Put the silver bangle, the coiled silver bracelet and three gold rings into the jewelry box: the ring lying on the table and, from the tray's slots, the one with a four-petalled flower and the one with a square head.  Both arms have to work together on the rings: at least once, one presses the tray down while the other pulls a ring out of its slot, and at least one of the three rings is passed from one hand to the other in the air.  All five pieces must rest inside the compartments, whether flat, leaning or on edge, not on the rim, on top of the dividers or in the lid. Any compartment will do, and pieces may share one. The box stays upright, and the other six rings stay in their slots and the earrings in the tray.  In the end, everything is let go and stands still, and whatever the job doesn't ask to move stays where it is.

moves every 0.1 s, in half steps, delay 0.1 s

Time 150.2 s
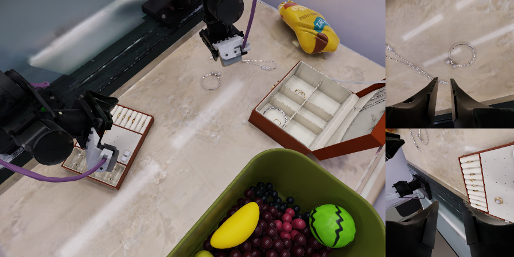C563 R457627324564564543454576454039 L519637371523594473407513466021

L477524491497502518500
L481528487499502517500
L481530487499502517500
L485536489502502517500
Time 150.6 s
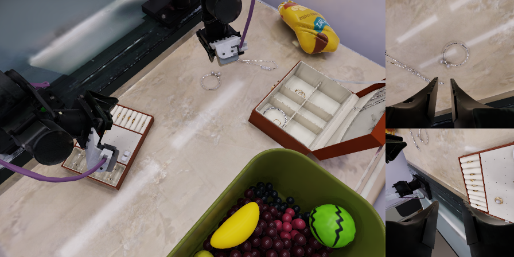C563 R457627324564564543454576454039 L517638370519594470406508467021

L487540491503502519500
L488540495504502517500
L487534498505502515500
L487528500505504512500
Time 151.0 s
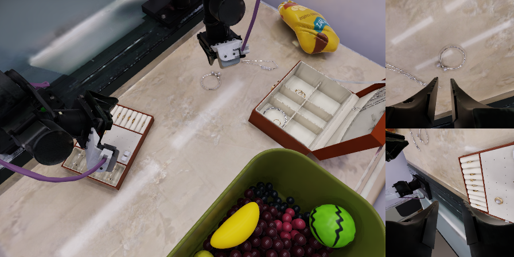C563 R457627324564564543454576454039 L517639369515594468406503467021

L487526500506504510500
L490526501508502509500
L489526502508502509500
L491522502507502508500
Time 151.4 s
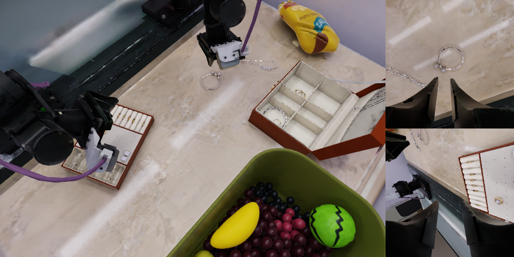C563 R457627324564564543454576454039 L516641369513594468405502467021

L494512500
hold
hold
hold
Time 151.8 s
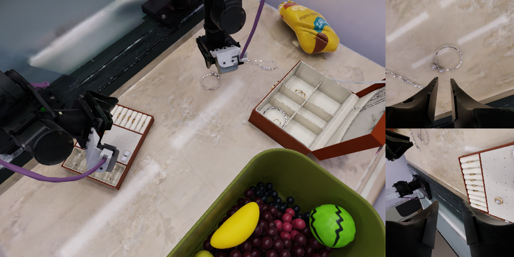C563 R457627324564564543454576454039 L515643369510595470405500468021

hold
L508506493499510498500
L515512487499518498500
L524520479499530498500
L532524473499540498500
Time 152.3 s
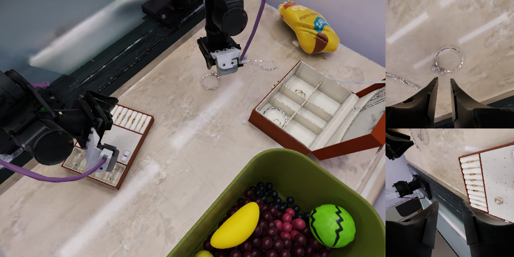C563 R457627324564564543454576454039 L516644369508595471404499472021

L529518467497540500500
L527506461493538498500
L517500464490526498500
L509504471490518498500
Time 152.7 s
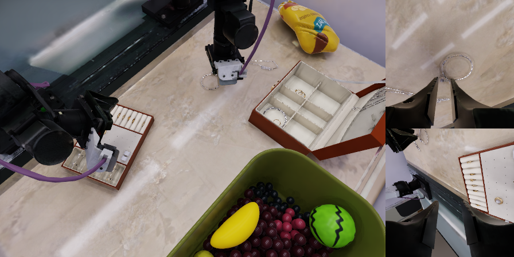C563 R457627324564564543454576454039 L520650368502596472401499487021

L506508479492510497500
L504512483493506498500
L502514490
L499516496
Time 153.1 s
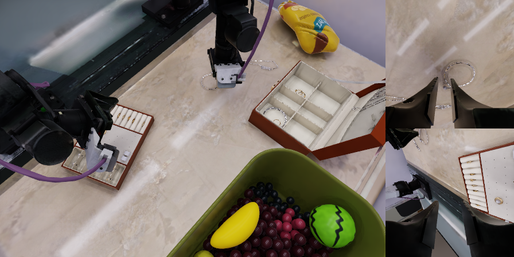C563 R457627324564564543454576454039 L521651365502595469400500493021

L497514500
L497512503
L497508503
L497508503
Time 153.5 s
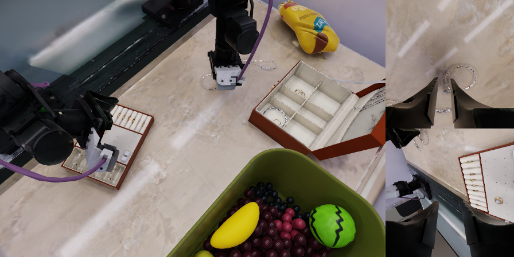C563 R457627324564564543454576454039 L521653364502595468400500493021

L495508504
L495510504
L495510504
L495510504
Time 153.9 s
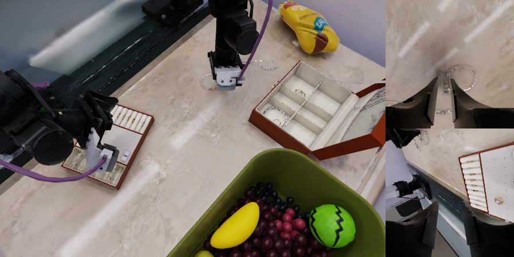C563 R457627324564564543454576454039 L522653364502595468400500493021

L495510504
L495508507
L495510507
L494512508
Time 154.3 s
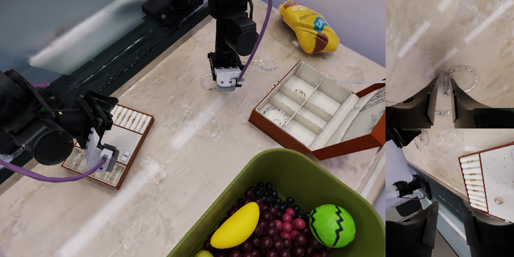C563 R457627324564564543454576454039 L522654364502595468400500494021

L494514508
L494514508
L495512507
L495510507
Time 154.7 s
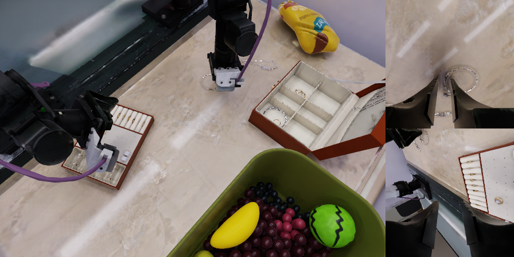C563 R457627324564564543454576454039 L521655364502595468400500493021

L495510507
L495510507
L495510507
L495510507
L495510507
L495510507
L495510507
L495510507
L495510507
L495510507
L495510507
L497506503
L498502501
L498502501503500500495
L498502501503500500495
L498502501503500500490
L500502503503500500492
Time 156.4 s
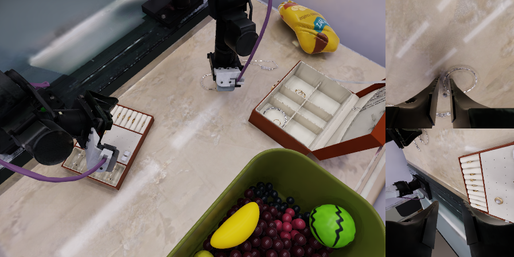C563 R457627324564564543454576454039 L521655364501595468400499494017

L500502503503500500493
L501502502502500499495
L503502503502500499495
L503502503503500497495
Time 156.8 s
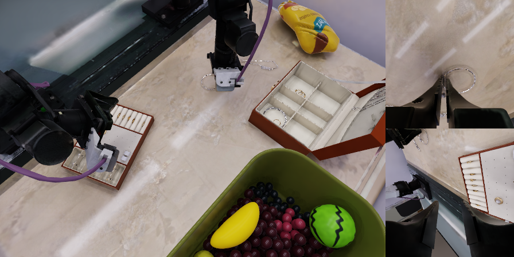C563 R457627324564564543454576454039 L521655364500594467400498494005

L503502503
L504502502
L505502503
L505502503503498497505
L509490498
L512478492
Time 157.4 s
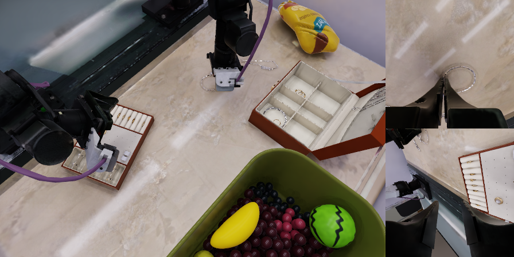C563 R457627324564564543454576454039 L520655364500595467400498494002

L514468488
L512458487
L507460486
L502468490
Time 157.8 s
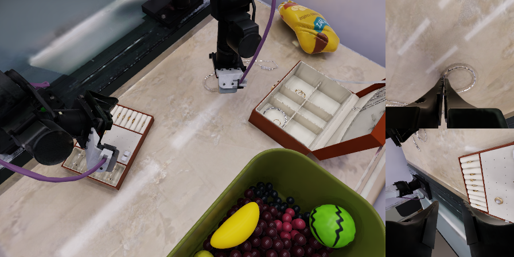C563 R457627324564564543454576454039 L523653363502595470400500493002

L499478496
L499482496
L500482494
L501480492494502502500
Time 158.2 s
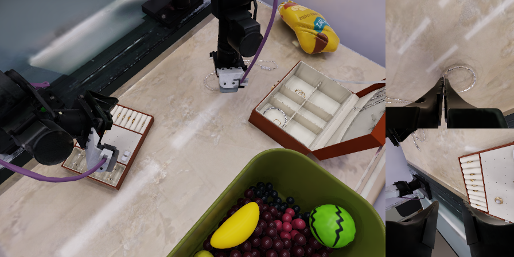C563 R457627324564564543454576454039 L523652363502596471400500493002

L501480492494502502500
L499482490493502501500
L498486491494500502500
L495488494
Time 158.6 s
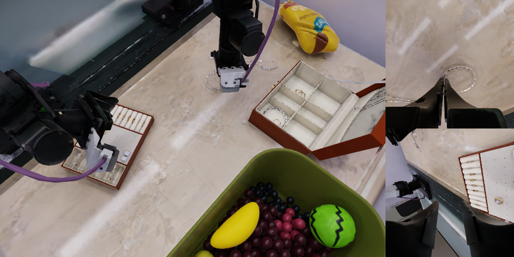C563 R457627324564564543454576454039 L523651363502596471400500493002

L496490495
L499490496
L500490497
L500494497
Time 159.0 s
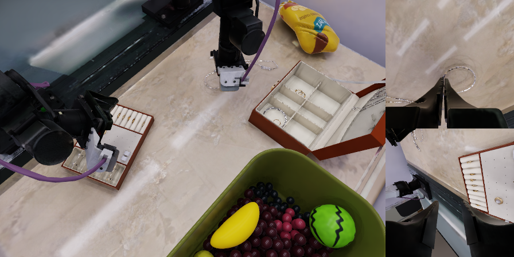C563 R457627324564564543454576454039 L523650362501595470400499494002

hold
hold
hold
L513472502499498493500
L525444507501498486500
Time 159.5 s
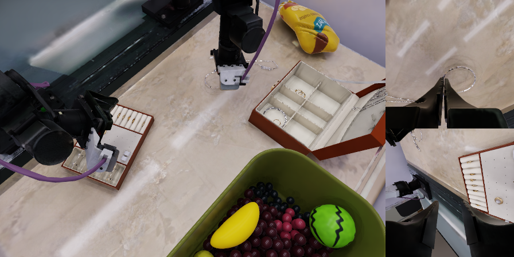C563 R457627324564564543454576454039 L523649362501595469400499494002

L551434514500498482500
L575436522500496479500
L590456533504498478500
L593472534509498479500
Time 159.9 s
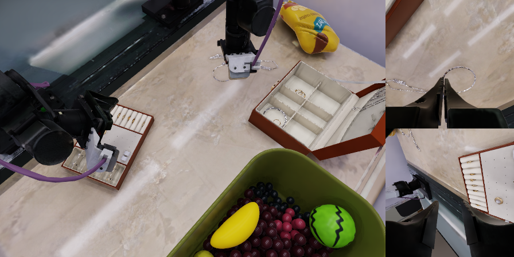C563 R457627324564564543454576454039 L530639362508593465401505491002

L592476526510502478500
L591474517509504479500
L593478504507504481500
L594490498510504484500
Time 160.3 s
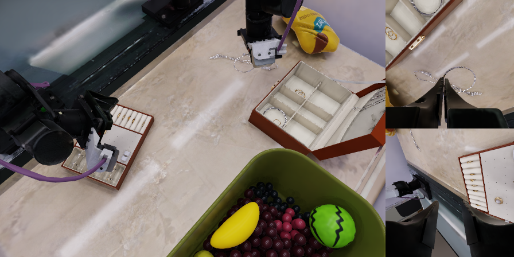C563 R457627324564564543454576454039 L544632365517592464402514488002

L593502491512504487500
L590508488515502490500
L589508487515502490500
L589504484514502488500
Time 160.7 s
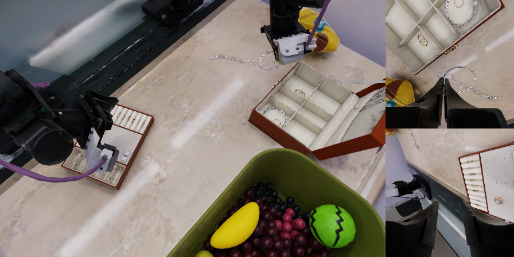C563 R457627324564564543454576454039 L558627361524590464403521488002

L589510487514502488500
L582518490512502490500
L571528494513502491500
L560532499513502494500
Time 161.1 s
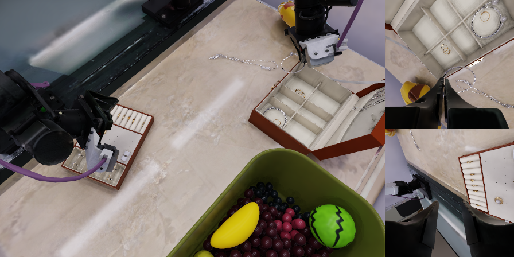C563 R457627324564564543454576454039 L571624357530589464404527488002

L544530499512502495500
L537532500512500495500
L532536504510500496500
L530540504510500496500
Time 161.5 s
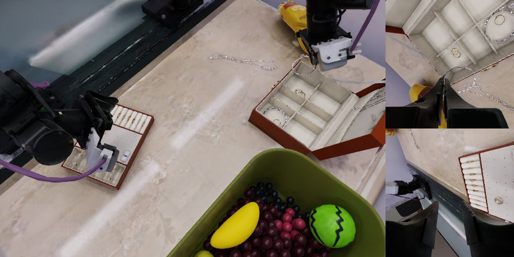C563 R457627324564564543454576454039 L578624356532588465405529488002

L530542504510500496500
L531540502509500495500
L533536498508500493500
L534534497505500493500
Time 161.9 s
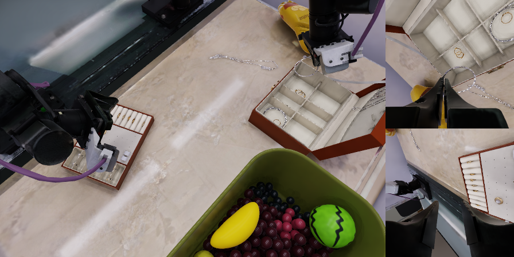C563 R457627324564564543454576454039 L580627357532589467405530489002

L533532495505500493500
L527528495505500493500
L523526493505500493500
L519524494505500496500
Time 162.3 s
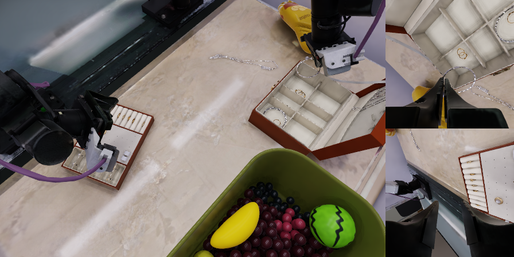C563 R457627324564564543454576454039 L582628357532589467405531489002

L519524494505500496500
L516524494505500496500
L513526497
L508518501
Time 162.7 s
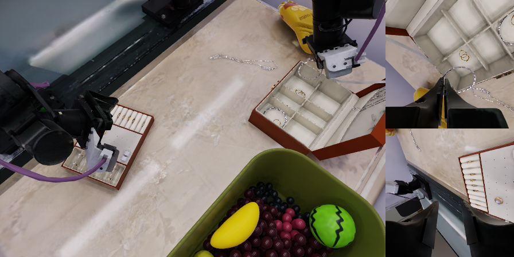C563 R457627324564564543454576454039 L583629357533589468406532489002

L504506499
L502500499
L500498500
hold
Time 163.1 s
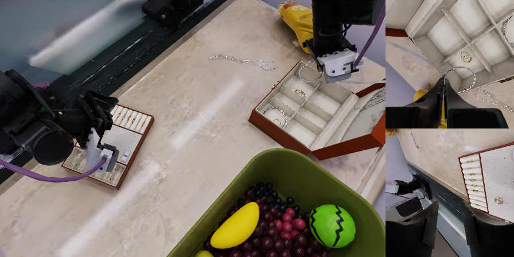C563 R457627324564564543454576454039 L584631356534589469406533490002

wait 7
L495506504
L494512508
L495524507
L497534505
L500530500
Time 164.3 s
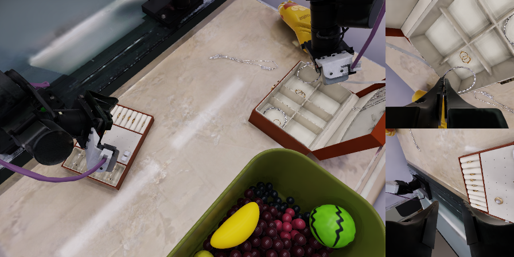C563 R457627324564564543454576454039 L584633357534589470406532490002

L502526499
L502526499
L500526500
L498526504
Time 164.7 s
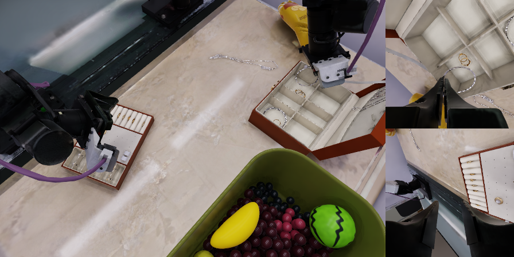C563 R457627324564564543454576454039 L584636357534589469406533490002

L497528505
L495532507
L497530505
L498530501
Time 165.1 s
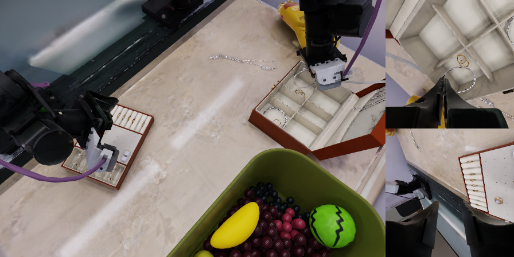C563 R457627324564564543454576454039 L584639357534589469406533490002

L498534501
L498538504
L498542504
L498538504
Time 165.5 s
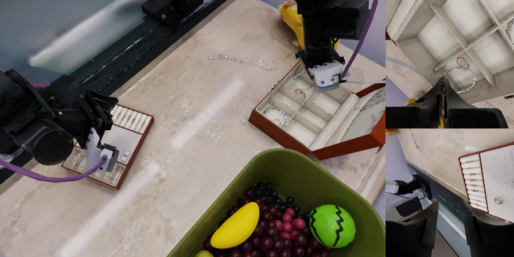C563 R457627324564564543454576454039 L584641357535588468406534489002

L498538504
L498538504
L497536505
L497538505
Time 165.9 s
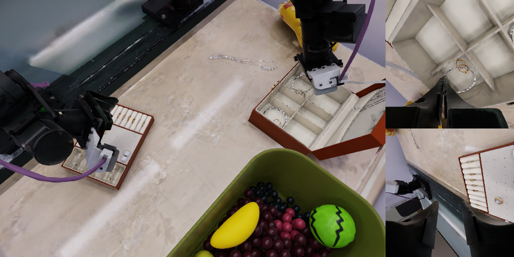C563 R457627324564564543454576454039 L584643357536588468407534489002

L498540504
L498536504
L497532505
L495526507
